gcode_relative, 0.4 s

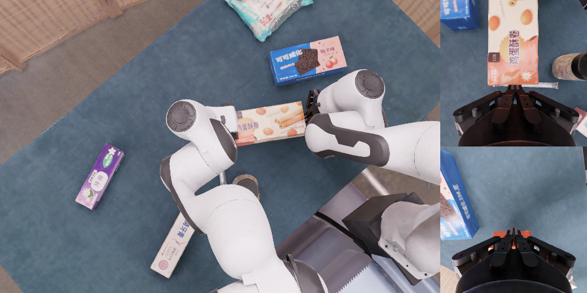R 409 -199 107, 11 22 -97, -88 47 0, 2. L 523 23 113, -10 -22 -97, -89 46 -1, 1. Camera 342 156 1482, 11 -8 -99, -60 -80 0

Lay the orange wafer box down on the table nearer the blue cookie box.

T1 G91 G1 X-2.9 Y-18.0 Z-48.0 A0.0 B0.0 C0.0 S0.2
T2 G91 G1 X-2.4 Y-18.3 Z-48.2 A0.2 B0.4 C-0.5 S0.2
